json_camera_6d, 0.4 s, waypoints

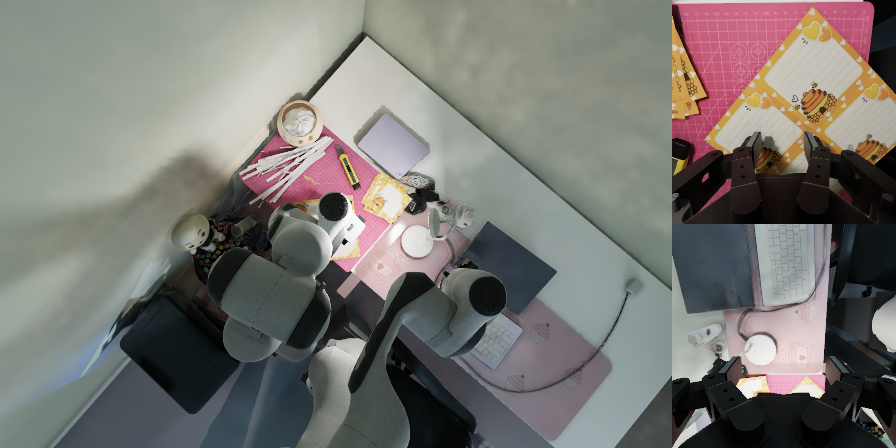R 266 146 1167, 0 6 100, -66 75 -5, 85. L -6 -14 1451, 0 8 100, -66 75 -6, 45. Camera 1483, 0 -7 -100
{"right": {"position": [0.266, 0.146, 1.167], "rotation": [0.753, 0.657, -0.038, -0.658, 0.752, -0.046], "gripper": 0.085}, "left": {"position": [-0.006, -0.014, 1.451], "rotation": [0.750, 0.659, -0.050, -0.661, 0.748, -0.062], "gripper": 0.045}}

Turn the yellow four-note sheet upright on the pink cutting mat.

{"right": {"position": [0.266, 0.146, 1.167], "rotation": [0.753, 0.657, -0.038, -0.658, 0.752, -0.047], "gripper": 0.085}, "left": {"position": [-0.006, -0.011, 1.476], "rotation": [0.750, 0.660, -0.050, -0.662, 0.747, -0.062], "gripper": 0.045}}
